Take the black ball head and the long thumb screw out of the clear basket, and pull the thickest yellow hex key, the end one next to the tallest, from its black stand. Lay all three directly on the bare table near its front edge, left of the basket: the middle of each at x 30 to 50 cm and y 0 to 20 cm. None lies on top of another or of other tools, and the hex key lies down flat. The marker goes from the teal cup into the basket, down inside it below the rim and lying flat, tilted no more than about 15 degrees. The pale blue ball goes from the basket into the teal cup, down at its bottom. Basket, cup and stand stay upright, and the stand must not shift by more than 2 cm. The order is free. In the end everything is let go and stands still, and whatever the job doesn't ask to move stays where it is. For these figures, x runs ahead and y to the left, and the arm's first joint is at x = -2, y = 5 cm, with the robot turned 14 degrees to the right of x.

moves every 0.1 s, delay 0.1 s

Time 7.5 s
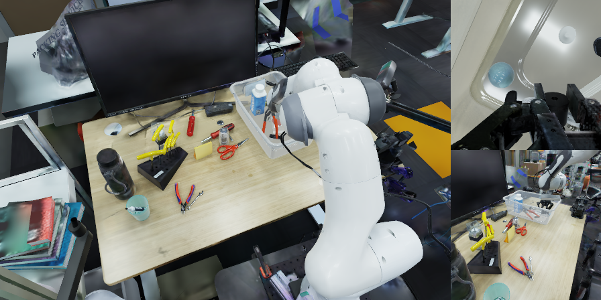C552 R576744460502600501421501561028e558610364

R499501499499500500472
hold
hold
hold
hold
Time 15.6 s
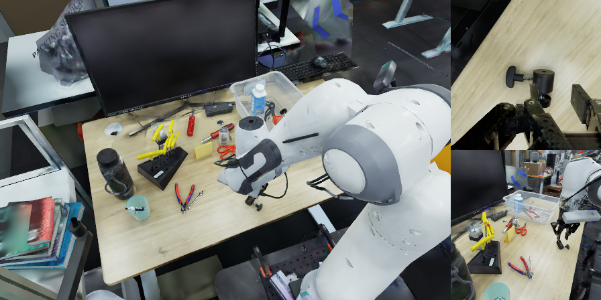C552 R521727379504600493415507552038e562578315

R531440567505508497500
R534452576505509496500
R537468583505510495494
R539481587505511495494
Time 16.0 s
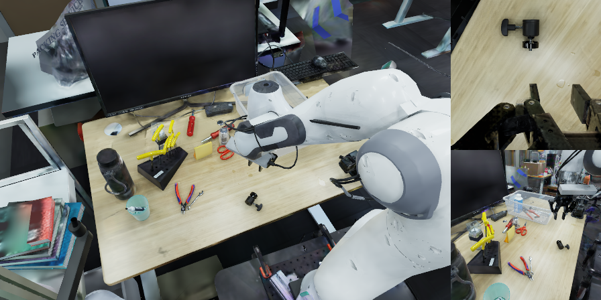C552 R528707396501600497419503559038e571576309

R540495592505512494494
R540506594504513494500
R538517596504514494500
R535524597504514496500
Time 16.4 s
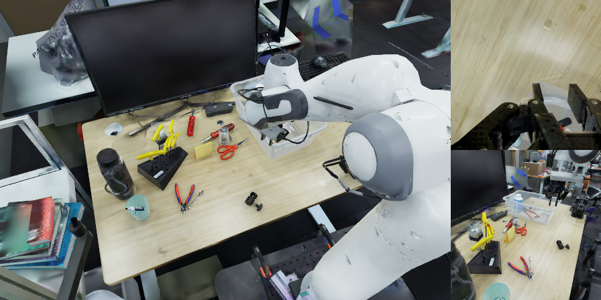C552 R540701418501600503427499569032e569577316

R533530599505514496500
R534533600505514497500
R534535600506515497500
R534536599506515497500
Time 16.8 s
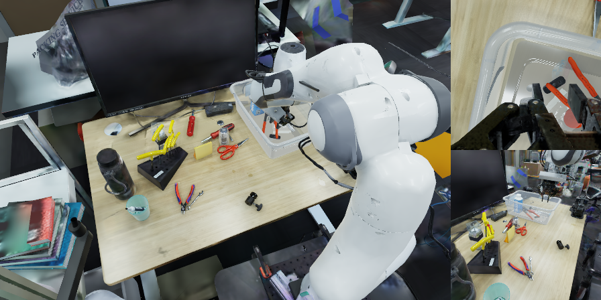C552 R550705442501600507439495579032e561584333

R534537599506514498500
R533538598506514498500
R532540596506513499500
R530543593505512499500
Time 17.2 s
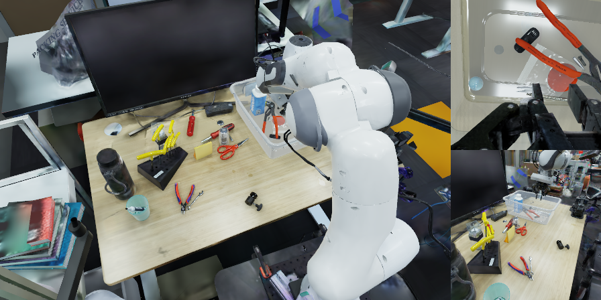C552 R562713470502599514453489588032e557598352

R522543577504510499500
R515542562502508499500
R505533540500505499500
R499524525499504499500
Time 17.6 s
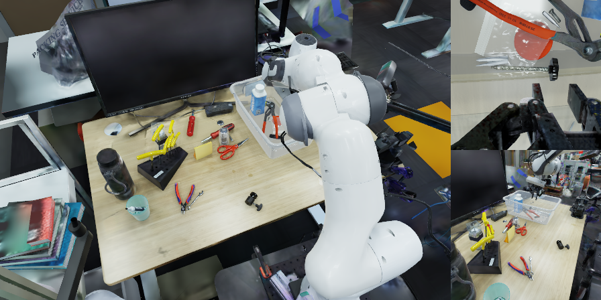C552 R569720486503598518460484590032e558610363

R495516514499503499500
R495511509
R496511506
R497512505
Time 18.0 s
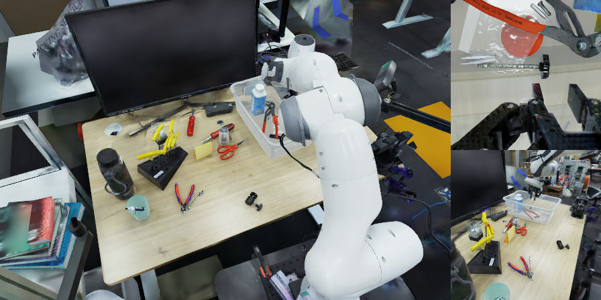C552 R569722490503598519461484591032e558615367

R498512505
R499511505
R500507504
R501503502
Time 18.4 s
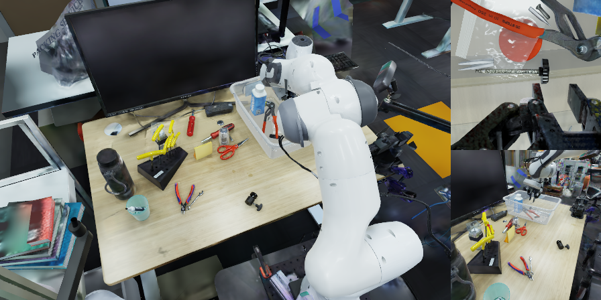C552 R568725491503598517463485592032e558617368

R502498500
R502496499
R503496498
R503497497
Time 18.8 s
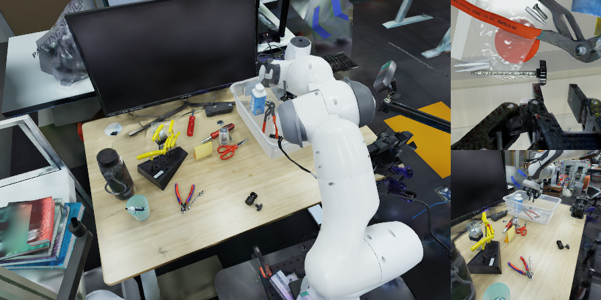C552 R568726492504598518463485592032e558619369

R503497497
R502498496
R501498497
R500498497
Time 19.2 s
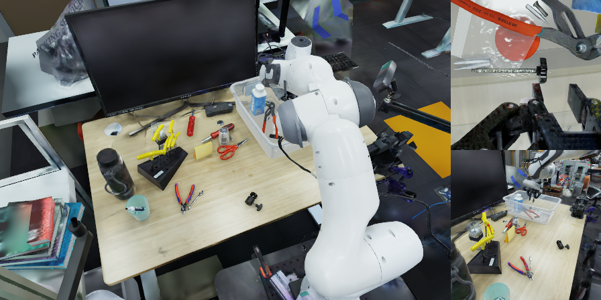C552 R569725492504598518463485592032e558619369

R500498497
R500499497
R500500497
R500500497
R500501497
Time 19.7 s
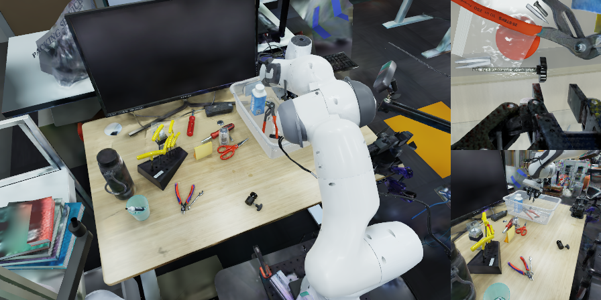C552 R569725492504598517463485592032e558618369

R499501498
hold
hold
hold
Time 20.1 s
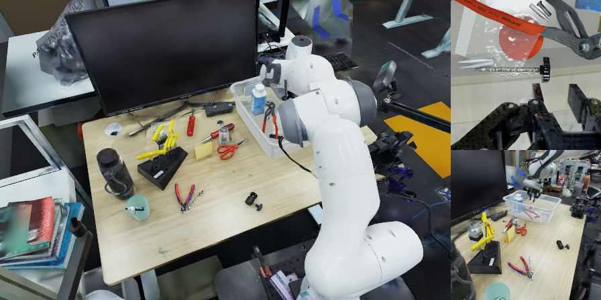C552 R569725491504598517463486592032e558618368

R498500501
hold
hold
hold
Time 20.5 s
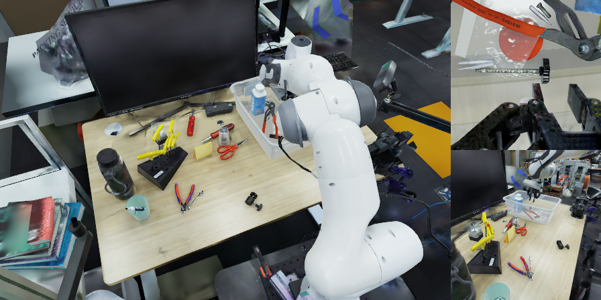C552 R569725491504598517462486592032e558618368

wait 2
R501511503
R501521504
R501530506
R502536510
R503535512
R504530513
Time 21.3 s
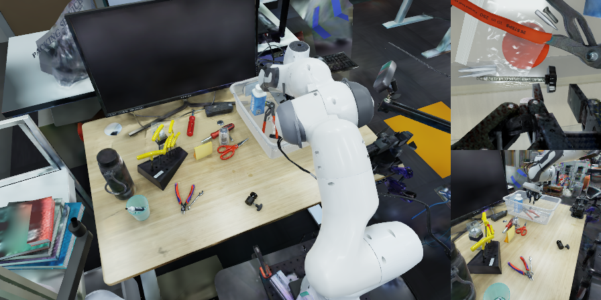C552 R568731490505599516462487592032e557620369

R503525515
R503521516
R502515516
R501511515
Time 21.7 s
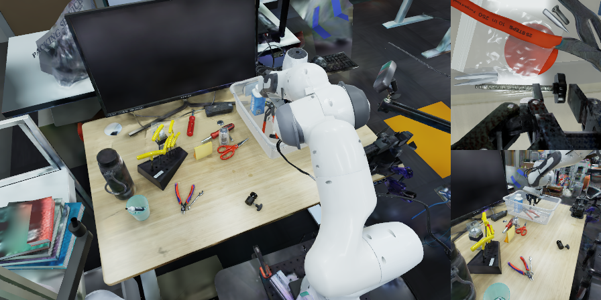C552 R569737490505599516462487592032e557624371

R501508514
R500506513
R500506512
R500506511
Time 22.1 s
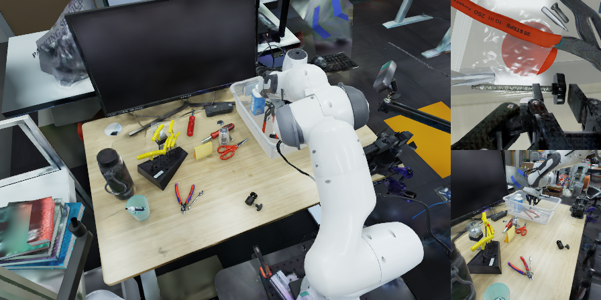C552 R569739491505599516462487591032e558626372

R499504510501501501468
R498502507501501501468
R497499504500500501469
R498498500500500501485
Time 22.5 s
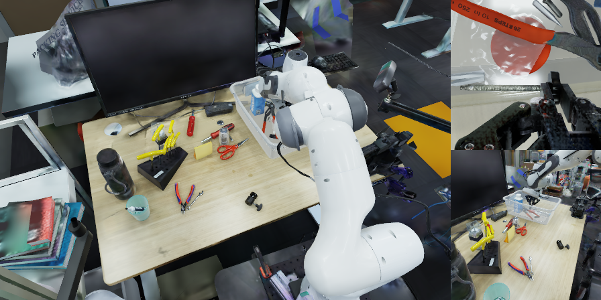C552 R570740494505598517463486592014e558628373

R499498498499500500488
R500498497499500500488
R500498497499500500488
R500498496
R500498497
R500498497
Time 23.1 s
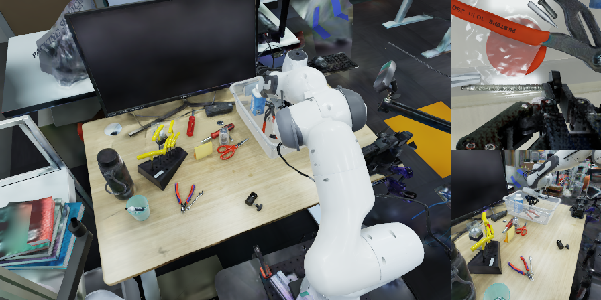C552 R569740494504598518463485592012e558629373

R500498497
R500498498
R500498498
R501498498
R501498498
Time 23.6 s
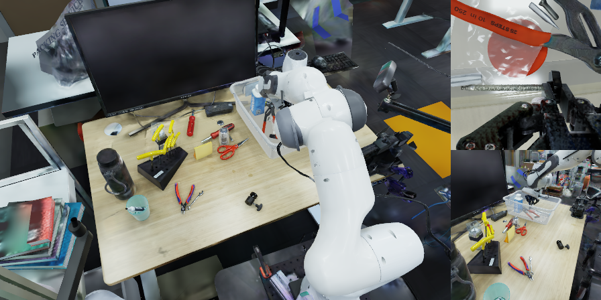C552 R569740494504598517463486592012e558629373

R501498498
R500499498
hold
R500501498
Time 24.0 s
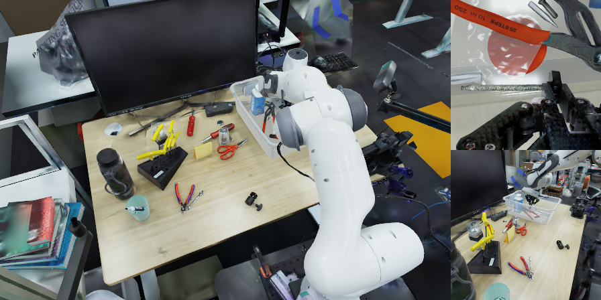C552 R569740494504598517463486592012e558628373

R500501498
R500501498
hold
hold
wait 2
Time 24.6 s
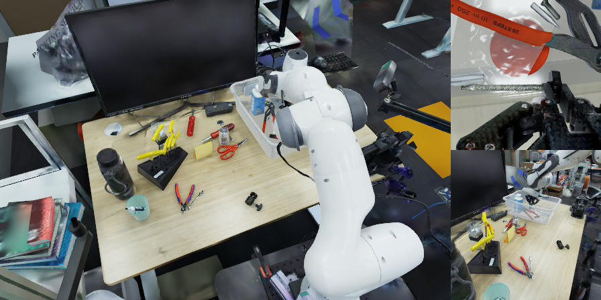C552 R569740494504599517463486592012e558628373

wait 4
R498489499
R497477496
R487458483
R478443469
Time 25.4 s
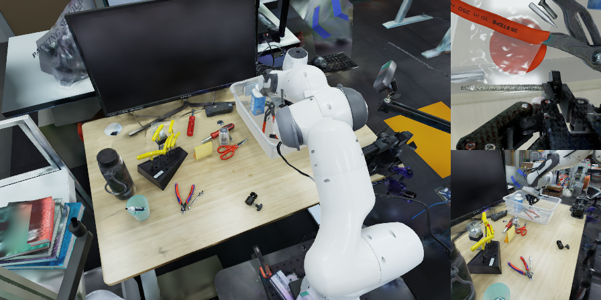C552 R569737494504598518463485592012e557625372

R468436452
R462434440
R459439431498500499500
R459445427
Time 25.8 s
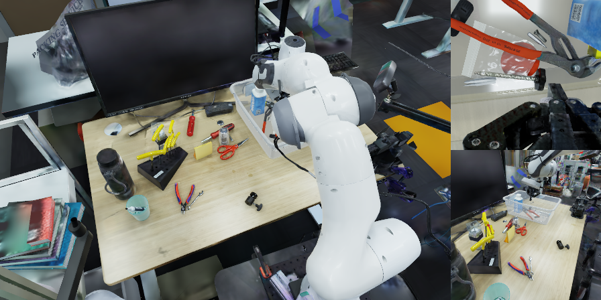C552 R559719484503598519462484591000e553610362

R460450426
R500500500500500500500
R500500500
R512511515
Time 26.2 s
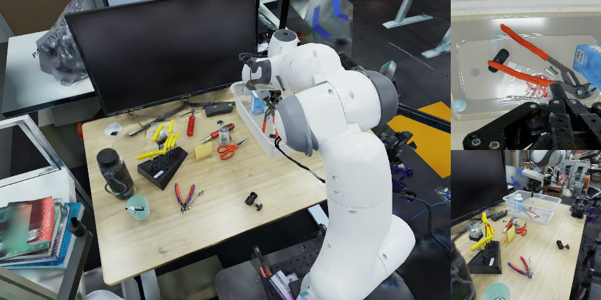C552 R547705468501598517462484591000e551595347

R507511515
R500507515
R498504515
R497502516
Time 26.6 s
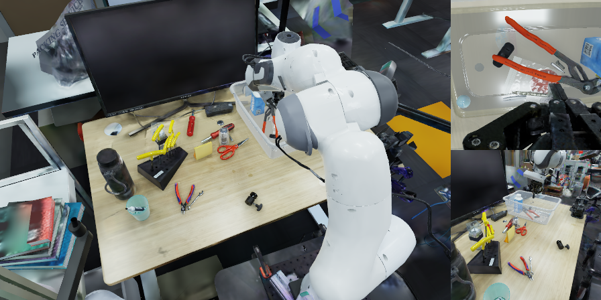C552 R550708468502599516464486592000e552595348

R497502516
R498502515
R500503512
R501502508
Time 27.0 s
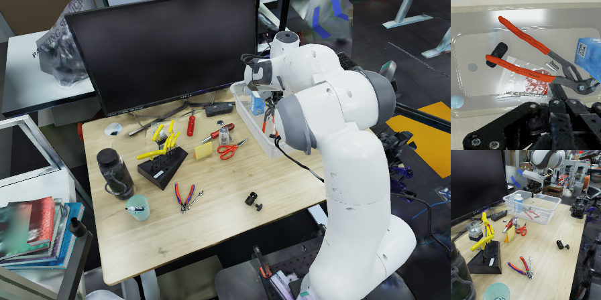C552 R549708470502598518463484591000e552596349

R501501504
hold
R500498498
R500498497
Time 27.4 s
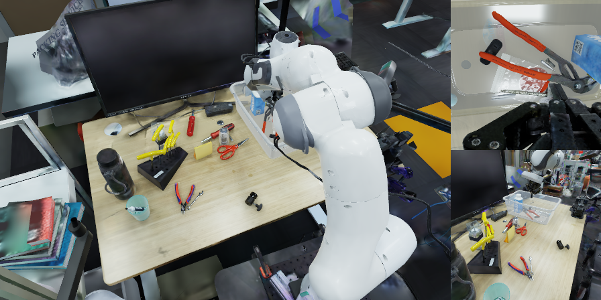C552 R550709473503598518462484591000e551598351

R500498497
R500498497
R511509507498502502532
R522520518497504503532
R536534533496506505531
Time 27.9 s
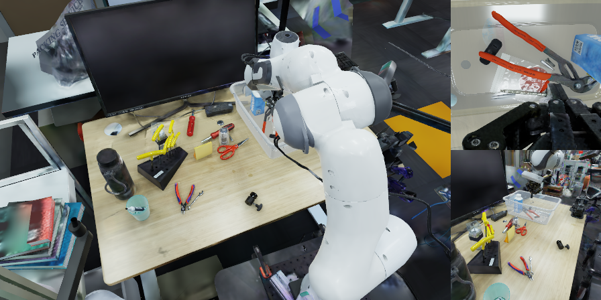C552 R551709473502598518463484592007e552599352

R546546544495507506518
R542547544495506505506
R533543540495505504500
R515528527497503503500
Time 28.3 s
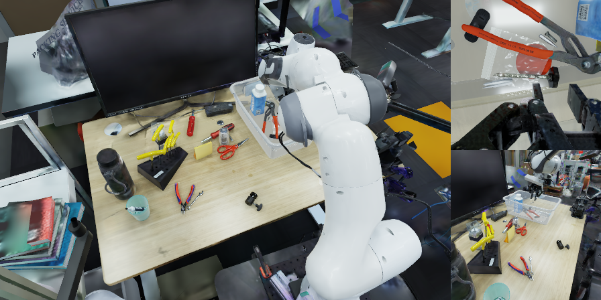C552 R565719483498599515470485594032e557608362

R501514517498502502500
R493504508
R491499502
R493498499
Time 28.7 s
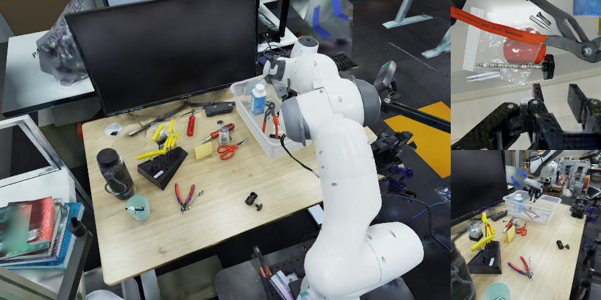C552 R568725489497599515472485595032e559616368

R496499497
R497500498
R499501498
hold
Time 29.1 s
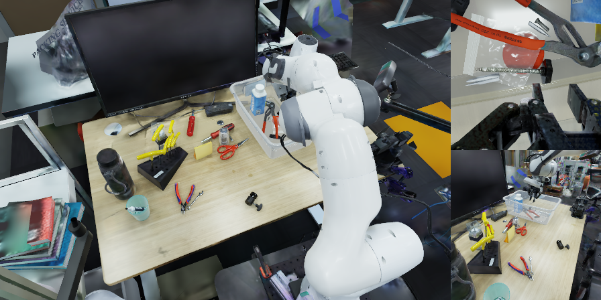C552 R567724488495599514472486595032e559616368

hold
hold
hold
R501510503
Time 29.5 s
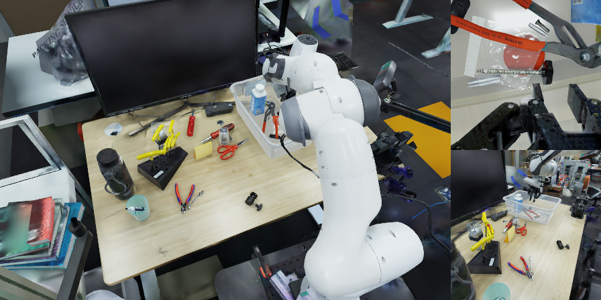C552 R566724488495599513473486595032e559617368

R500518505
R500526507
R499530509501501499500
R500527510
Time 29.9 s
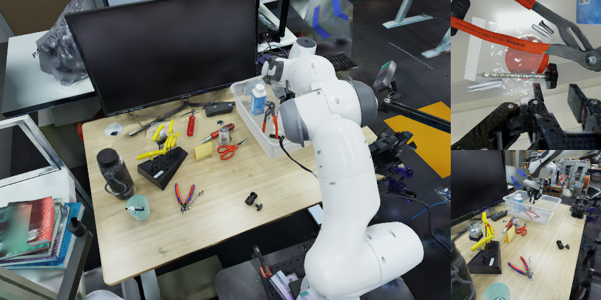C552 R566729488496599512473488596032e559619369

R500523511
R500517510
R500514510
R500512509
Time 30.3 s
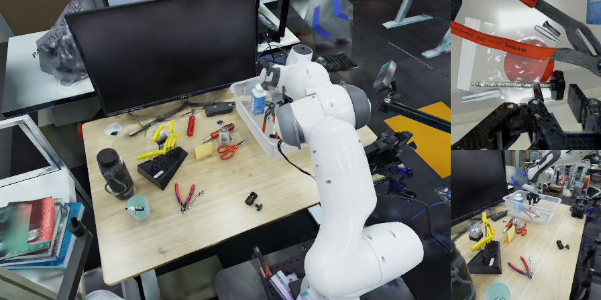C552 R566736489497599511474489596032e558624371

R500512509
R500508508
R500505508
R500502507
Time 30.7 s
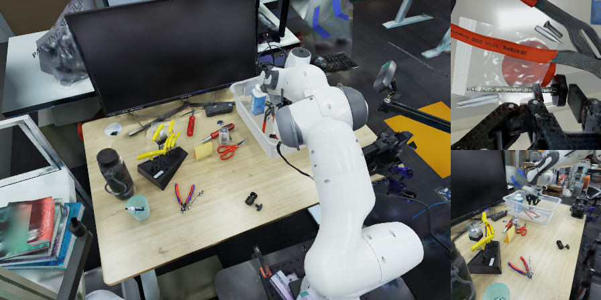C552 R566740489497599511474489596032e558626372

R500500507
R500500506
R500500506
R500501505
